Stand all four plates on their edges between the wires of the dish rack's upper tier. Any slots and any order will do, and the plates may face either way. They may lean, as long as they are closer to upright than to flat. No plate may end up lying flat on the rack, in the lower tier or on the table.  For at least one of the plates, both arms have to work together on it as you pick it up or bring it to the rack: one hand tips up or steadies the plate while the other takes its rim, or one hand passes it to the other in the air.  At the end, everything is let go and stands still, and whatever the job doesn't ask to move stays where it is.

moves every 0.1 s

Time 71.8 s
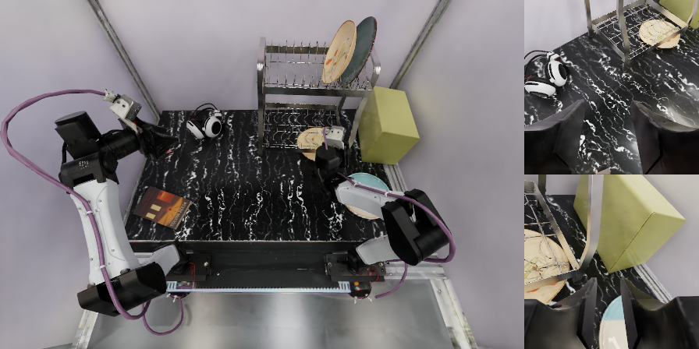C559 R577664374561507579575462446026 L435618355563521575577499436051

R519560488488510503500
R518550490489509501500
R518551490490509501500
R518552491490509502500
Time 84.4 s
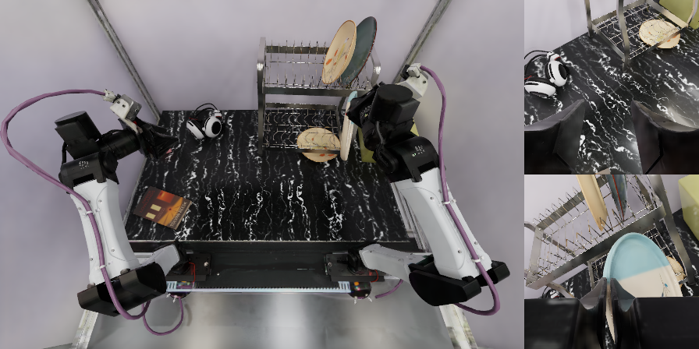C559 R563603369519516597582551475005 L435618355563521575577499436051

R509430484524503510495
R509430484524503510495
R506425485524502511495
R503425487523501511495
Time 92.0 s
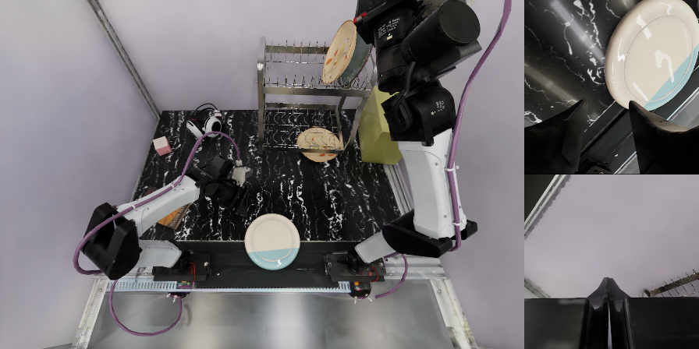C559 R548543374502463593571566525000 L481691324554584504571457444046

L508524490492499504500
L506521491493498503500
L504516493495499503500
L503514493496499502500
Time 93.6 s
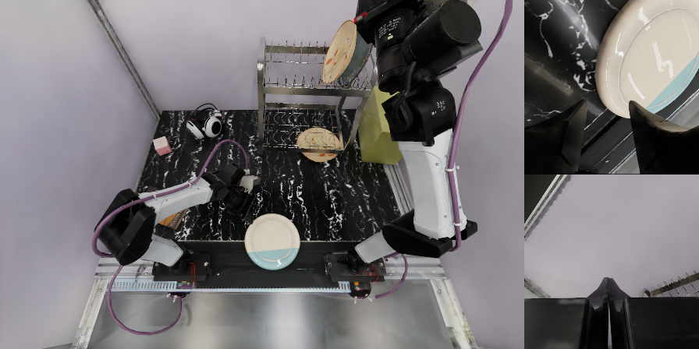C559 R548543373502463593571566525000 L485700319550586496573455449046

L499503500
hold
hold
hold
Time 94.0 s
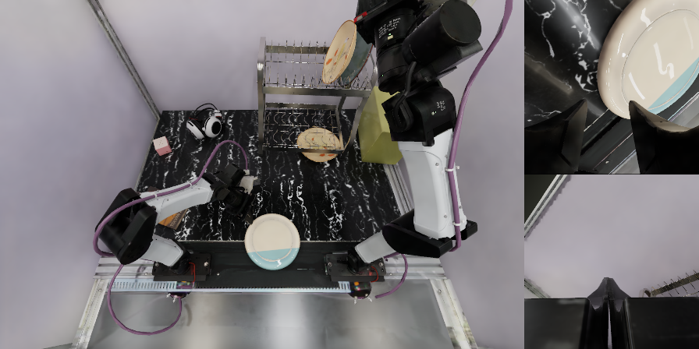C559 R548543373502463593571566525000 L484701319550587496574455450046

hold
R498506498498500500514 L498499506500499499495
R496510495496500499506 L496498511499498498495
R491522488492499497507 L492495525499494496483
R486535481488497495500 L489492537499491494486
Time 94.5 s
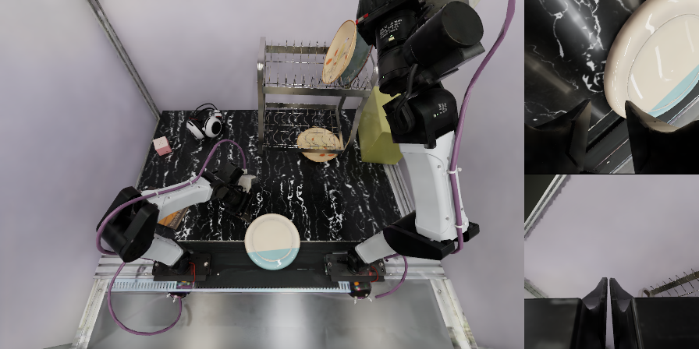C559 R548544371503464593571566523005 L482702322549587497577455454033

R484538482487497494500 L492488537500492493490
R485541481486497493506 L495484541501493491482
R486544483486498492506 L496482542501493489482
R482554484483498490500 L494482546501492488487
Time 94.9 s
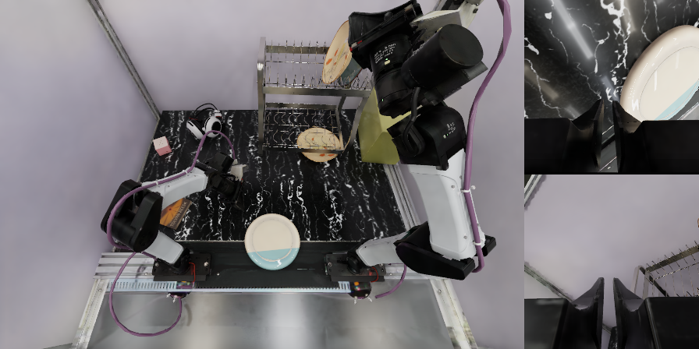C559 R544552363497473596572566520011 L478701334553585502580451465011

R481557483482497489506 L492484546501491488489
R483557482483497489506 L494484543501492488491
R484557482483498489505 L497484540502493488500
R485558481483498489507 L499486537502492488500
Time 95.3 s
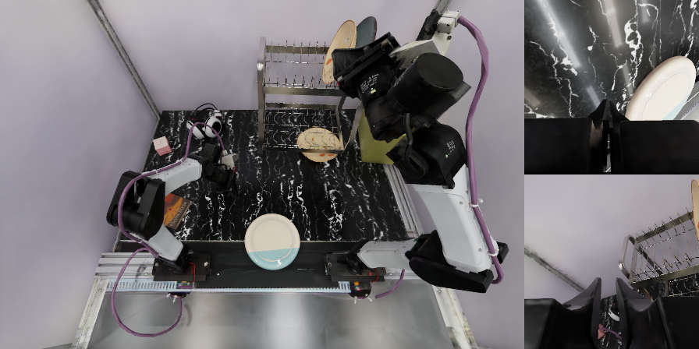C559 R539563357491485598576563516017 L475700344557582507580446475000

R485556480484498490506 L501488534502492488500
R486558481484498490500 L502489533501491488500
R486559480485499490506 L509495528501493490500
R487558480485499490506 L514500524502494491500
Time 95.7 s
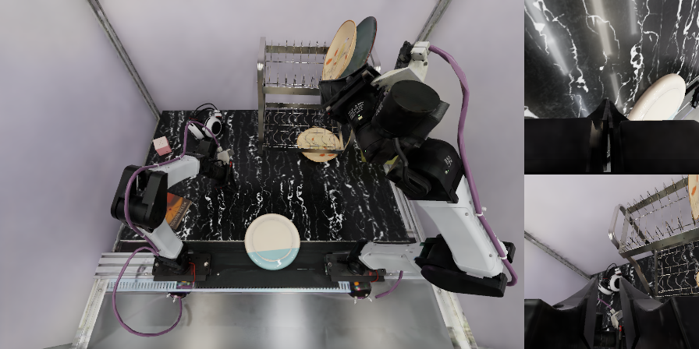C559 R534577349485499599580559512026 L473702351561578512579441484000

R487558479486499490500 L518504519502496492500
R489557480486499490506 L517504515503497493500
R490558479486499490506 L517505509502499494500
R491557479487499490500 L516505504501501495500
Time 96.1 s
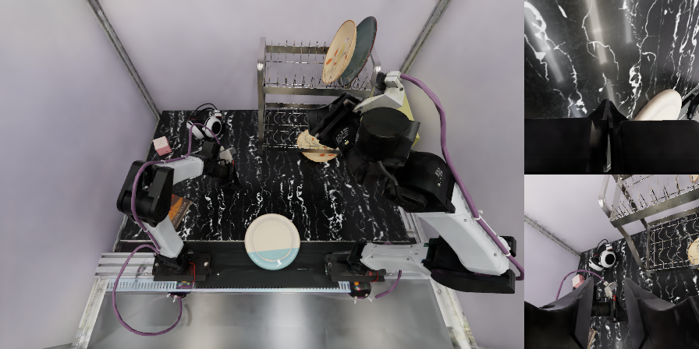C559 R529590341481511598583555510033 L477705355563576515578439486000

R491557478487499490506 L512503502501501496500
R492558478488500489506 L508500501500501496500
R492557478488500489500 L505497501500501496500
R493558477489500489506 L503496501500501497500
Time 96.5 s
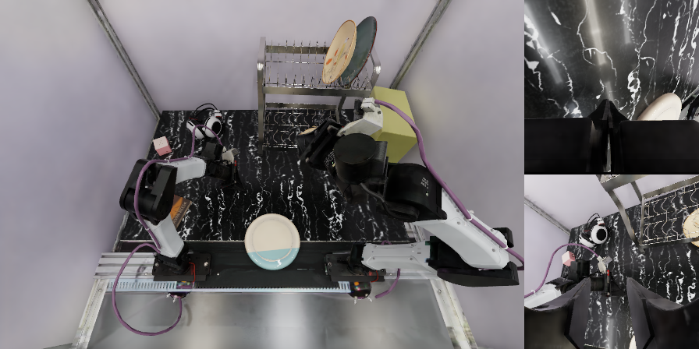C559 R525603334477523595586551508039 L479706356563576516577438485000

R495557477490500489505 L503496500500501497500
R496556477490500489500 L503496500500501497500
R498554477491501489506 L503496500500501497500
R498553478492501489506 L502497500
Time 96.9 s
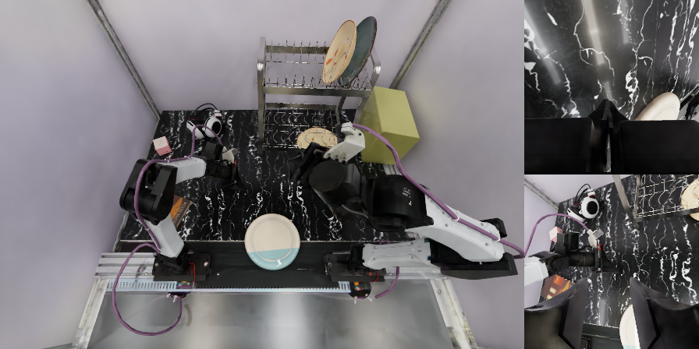C559 R521614327475533591588547507045 L479706356564575515577437485000

R498555478492501488505 L501498500
R497556478492501487506
R497556477493501487506
R497556477494501486500
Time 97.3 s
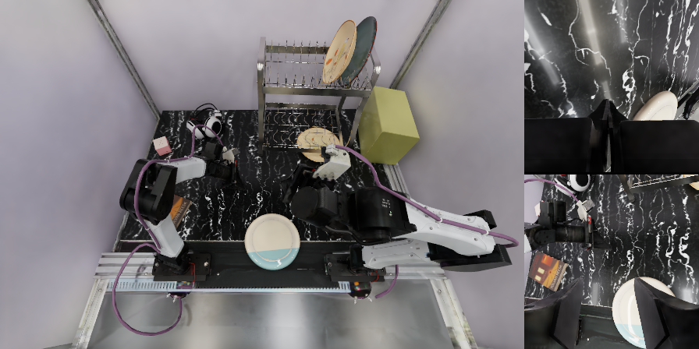C559 R518628318474544586590543506054 L480705356566574515575436485000

R499555477494501486505
R500553477495501487505
R501552477495501487500
R501552475495500487500
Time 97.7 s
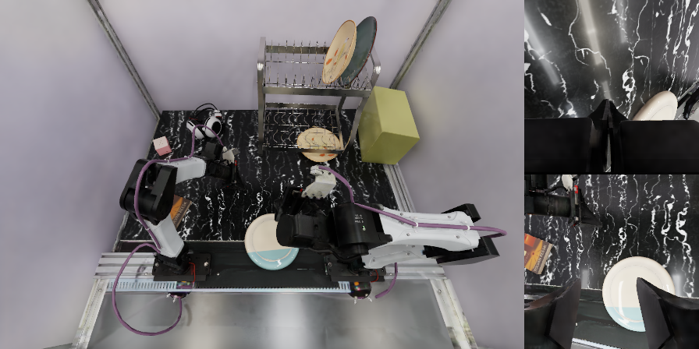C559 R515639311475551582593537505059 L480705356566574515575436485000

R501552474495500487500
R501552473494500487500
R503553472494500486500
R504552472494500486500
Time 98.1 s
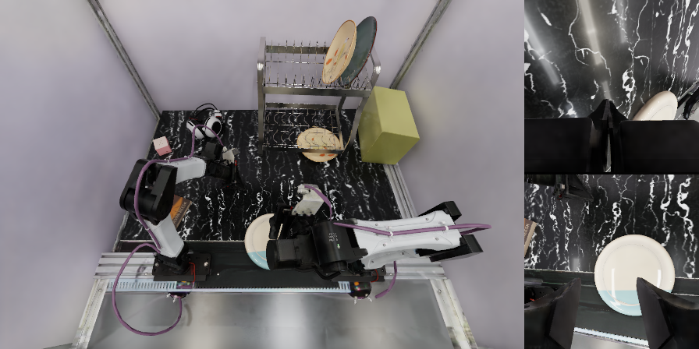C559 R512651303477558578595532505059 L480705356566574515575436485000

R505552471494500486500
R506551471495500486500
R507550471495500486500
R509550471495499486500
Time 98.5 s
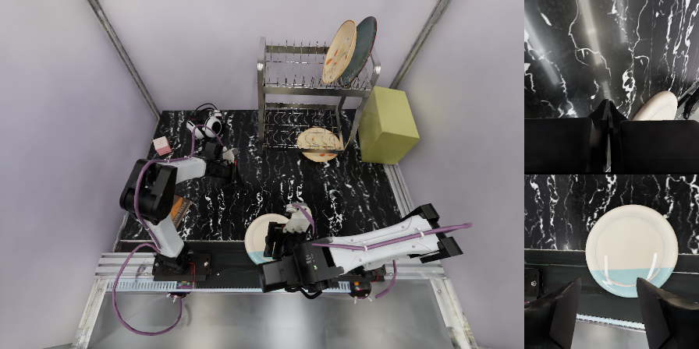C559 R509665292480566572597525504059 L480705356566574515575436485000

R510549472495499486500
R510549472495500486500
R508549472495500487500
R508550473496500486500
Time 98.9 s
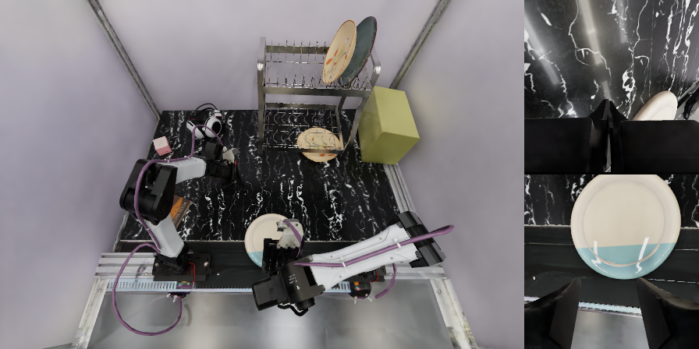C559 R508675284483572568598519504059 L480705356566574515575436485000

R509550473496500486500
R510548475496500487500
R511548478495500486500
R513546483495500486500
